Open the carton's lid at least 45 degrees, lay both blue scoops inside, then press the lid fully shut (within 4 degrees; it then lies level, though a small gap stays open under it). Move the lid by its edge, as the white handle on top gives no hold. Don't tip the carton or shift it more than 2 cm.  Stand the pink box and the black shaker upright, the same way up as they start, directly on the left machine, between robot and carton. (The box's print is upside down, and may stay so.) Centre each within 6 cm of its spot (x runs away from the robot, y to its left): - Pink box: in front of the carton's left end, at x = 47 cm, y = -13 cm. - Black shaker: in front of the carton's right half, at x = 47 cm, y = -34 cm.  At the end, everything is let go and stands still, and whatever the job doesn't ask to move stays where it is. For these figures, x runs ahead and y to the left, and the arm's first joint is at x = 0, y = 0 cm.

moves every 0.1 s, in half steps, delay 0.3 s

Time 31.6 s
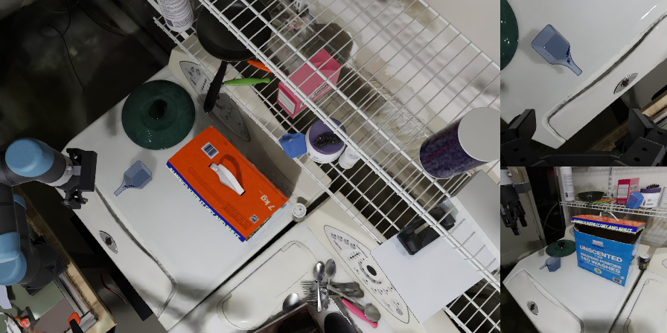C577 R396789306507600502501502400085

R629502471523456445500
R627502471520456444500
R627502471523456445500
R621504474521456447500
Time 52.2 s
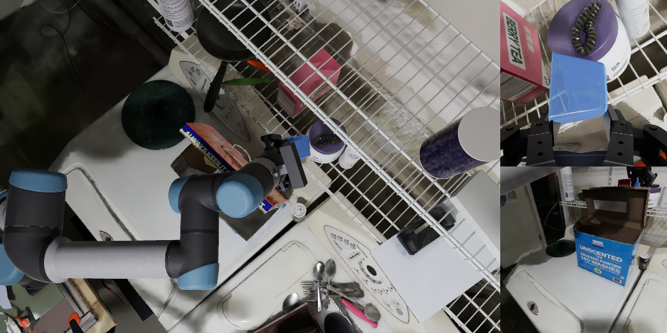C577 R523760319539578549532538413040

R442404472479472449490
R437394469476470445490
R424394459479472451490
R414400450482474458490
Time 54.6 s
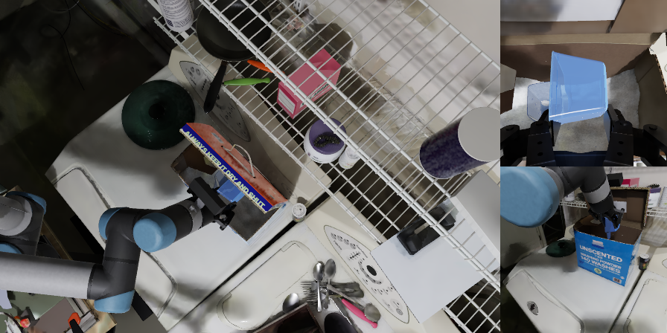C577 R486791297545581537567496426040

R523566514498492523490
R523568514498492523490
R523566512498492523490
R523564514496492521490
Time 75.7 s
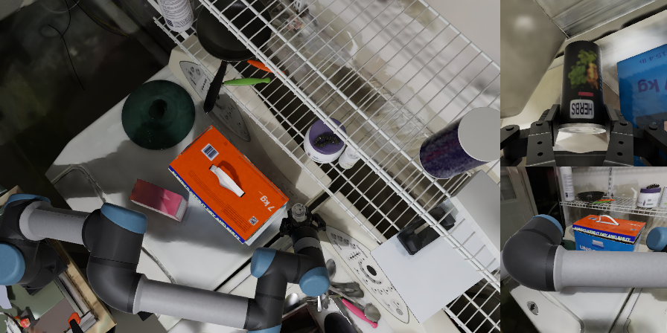C577 R536840294496572569401506488040

R501480492
R501486494
R501486494
R503486493
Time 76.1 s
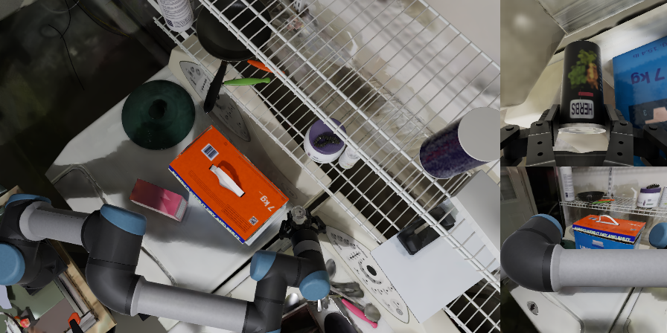C577 R536837292496572570401506488040

R501488494
R501490496
R500494498
hold
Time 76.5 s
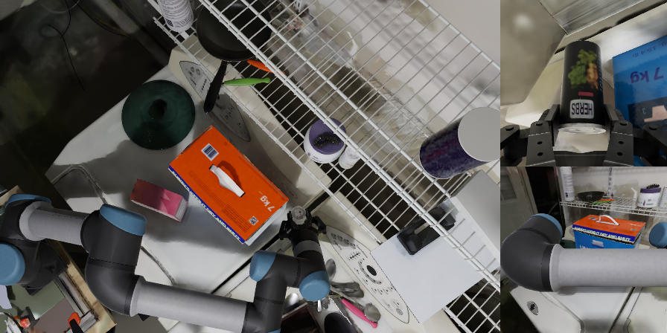C577 R536836292497572569401507488040

hold
hold
hold
R494498489500498500490
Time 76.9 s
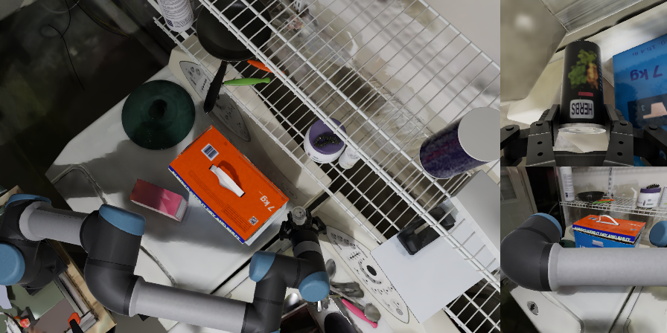C577 R536836292497572569401507488040

R486494478500494500490
R464488447500486500490
R448482424500482500490
R425480398500474500490
R411484390500468500490
R396490387500462500490
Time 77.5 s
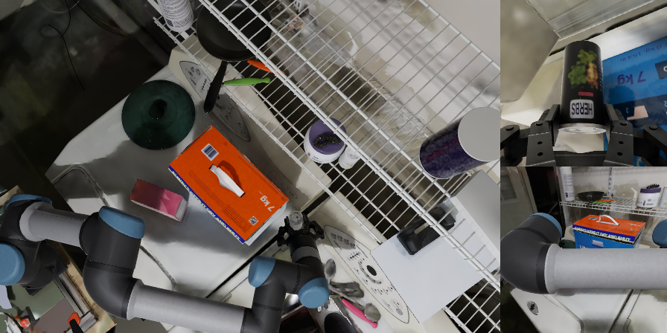C577 R532834286493572569402507483040

R391494390500460500490
R383500405500460502490
R380502418503462504490
R371506462505472507490
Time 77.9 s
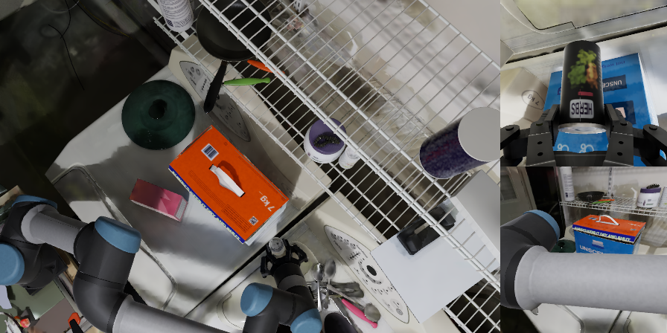C577 R516832266480572566407507464040

R367506495508480511490
R364508537509488515490
R367510550509492517490
R384516553509494517490
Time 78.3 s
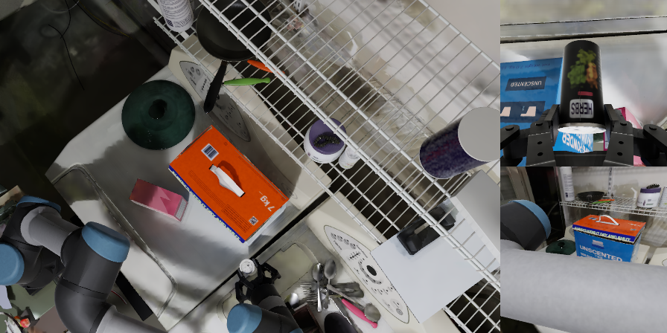C577 R494832254464570562417506445040

R401518546507494515490
R441530531506496509490
R463540521503498506490
R488540510
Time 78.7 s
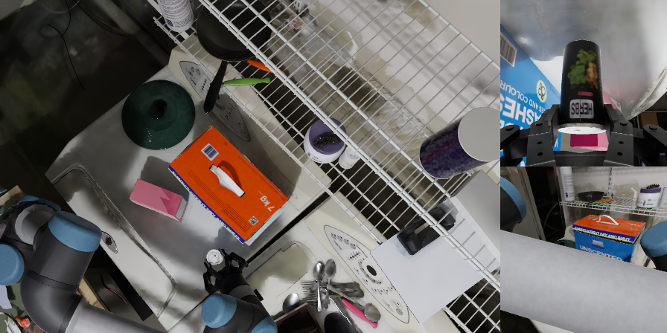C577 R472834262454562563419501441040

R493534507
R499520504
R499514504
R499508504
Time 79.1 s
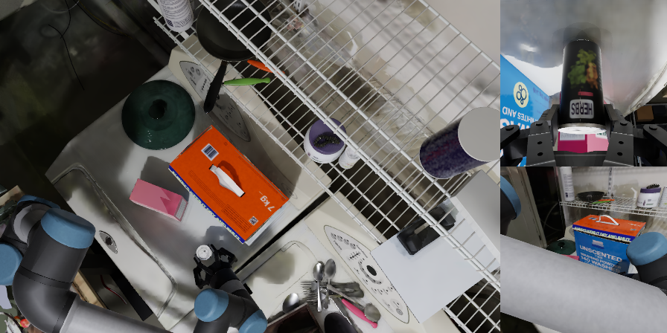C577 R465840264452560564420500440040

R499508504
R499508504
R499506504
R500504502
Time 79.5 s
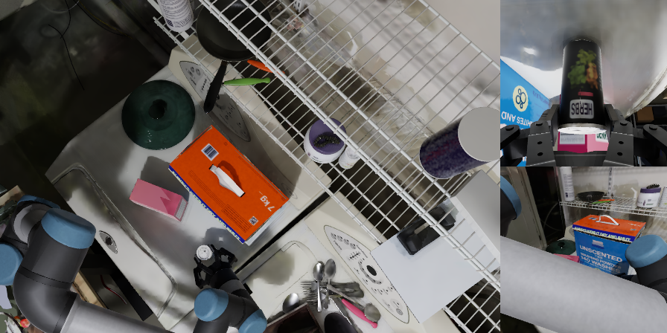C577 R465841265452560564420500440040

hold
hold
hold
hold
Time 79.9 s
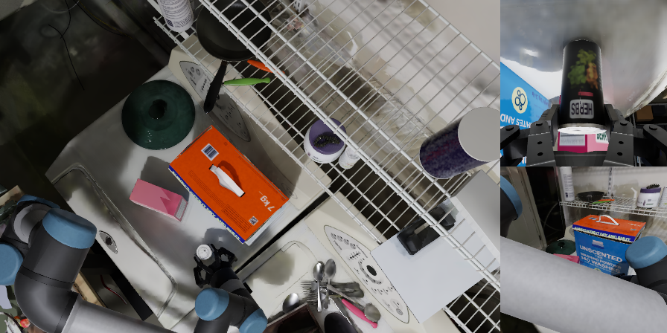C577 R465842265451560564420499440040

R500498500500500500532
R500498500500500500532
R500498500500500500532
R500498500500500500525
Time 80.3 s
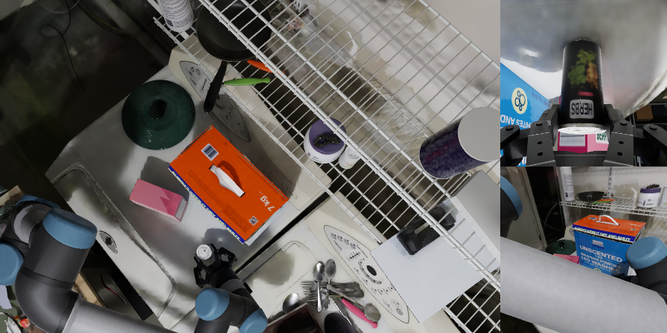C577 R465842265451560564420499440040

R500490500493500495513
R502484500488500490500
R500462500472500479500
R500448498462500470500
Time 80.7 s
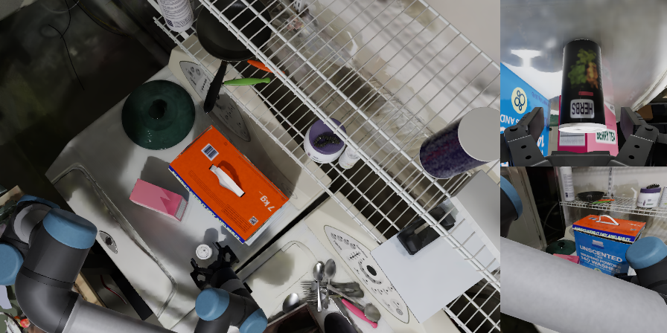C577 R465842265451560564420499440071

R490430500446500459500
R486424501441500456500
R474424505439500454500
R470430505442500458500
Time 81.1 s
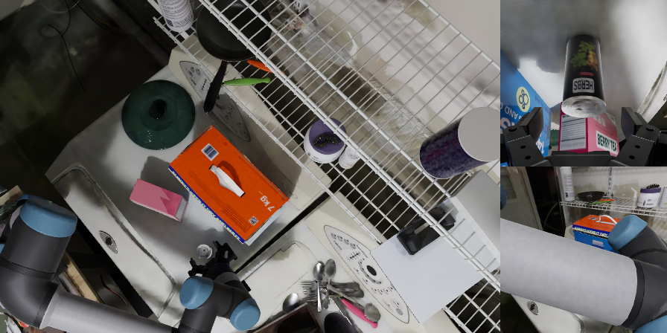C577 R465836265461576552420499440072

R467444506451498464500
R469454506460500471500
R476470502474500480500
R484480503483500485500
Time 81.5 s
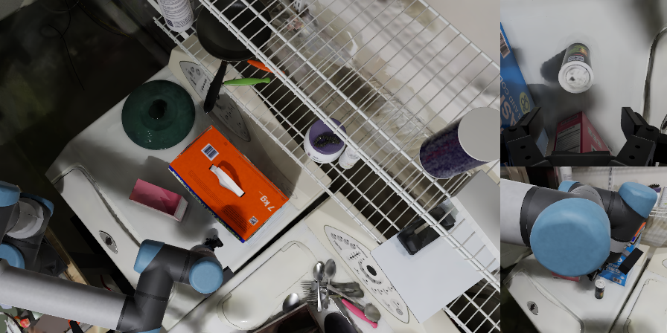C577 R462823266484597519420499440072

R492490499493500493500
R494494501
R496498499
hold
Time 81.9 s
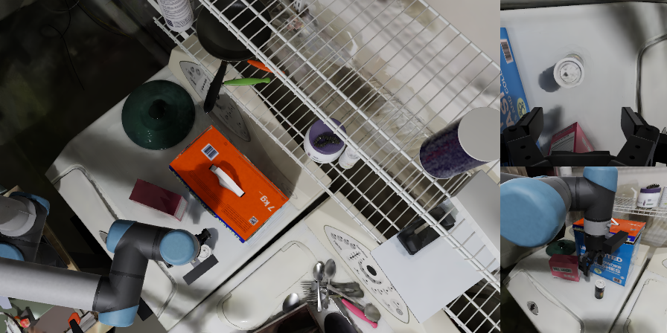C577 R458818266497600504420500440072

hold
hold
hold
hold
